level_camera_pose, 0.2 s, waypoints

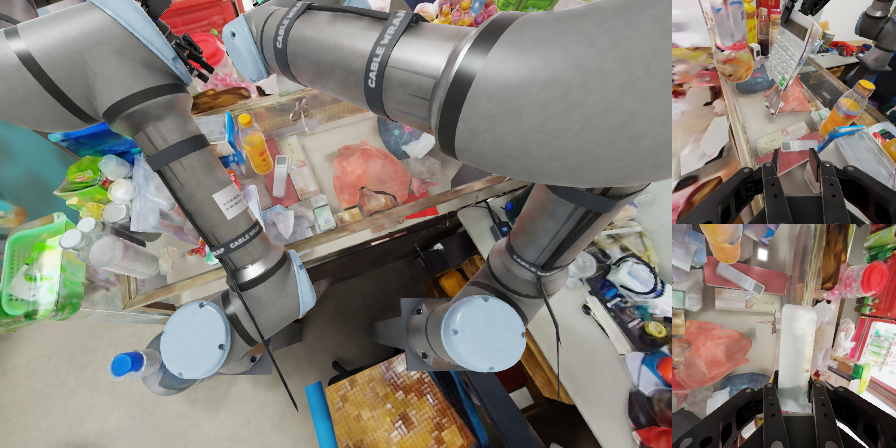R -66 467 647, -1 91 42, -43 -38 82, 35. L -360 547 675, 72 67 -19, -12 -15 -98, 42. Camera 737, 1 93 37, 100 -1 0
R484617412499591542457462582035 L410637419572567481488485402042

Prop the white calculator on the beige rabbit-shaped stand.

R484619412499591542457462582000 L410637419572567482489485402042
